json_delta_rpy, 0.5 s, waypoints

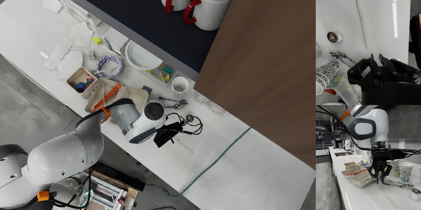R 438 -261 95, 2 -1 -100, -87 49 -2, 28. Camera 270 -346 1125, 26 11 -96, 39 -92 0

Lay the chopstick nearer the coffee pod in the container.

{"arm": {"position": {"x": -3.2, "y": -128.3, "z": -54.3}, "rotation": {"roll": 0.7, "pitch": 1.2, "yaw": 11.3}}}
